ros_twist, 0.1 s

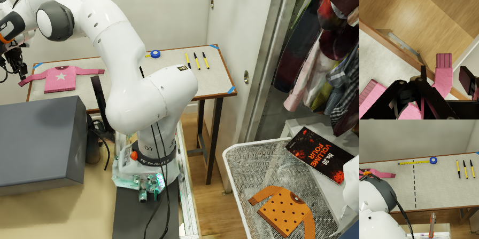R 492 607 24, -2 14 -99, 70 71 8, 50. Camera -564 -47 932, 65 -2 -76, -3 -100 0

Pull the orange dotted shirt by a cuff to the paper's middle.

twist: {linear: {x: 0.017, y: -0.032, z: 0.007}, angular: {x: 0.00, y: 0.00, z: 0.00}}
gripper: {position: 0.050}
